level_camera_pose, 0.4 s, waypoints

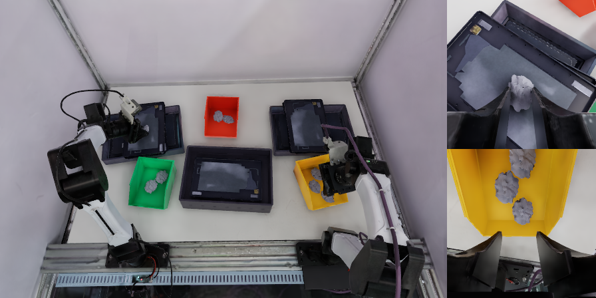R 330 861 362, -9 93 35, 97 0 24, 51. L -336 866 615, 62 51 60, 68 3 -73, 29. Camera 953, -3 85 52, 100 3 0
R582715340491593535597500524051 L416716404562551560568503427029

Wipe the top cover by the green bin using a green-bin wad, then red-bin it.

R583715341492593536597500523052 L418717389563551558569498427012
